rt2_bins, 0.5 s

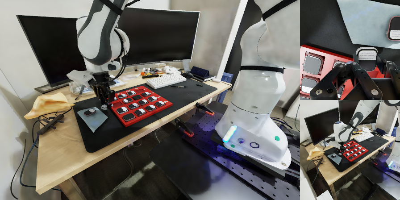R 483 296 55, -1 1 -100, 99 17 0, 41. Camera -3 475 368, 61 -60 -52, -70 -72 1

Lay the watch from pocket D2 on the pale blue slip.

0 119 162 121 128 129 178 173
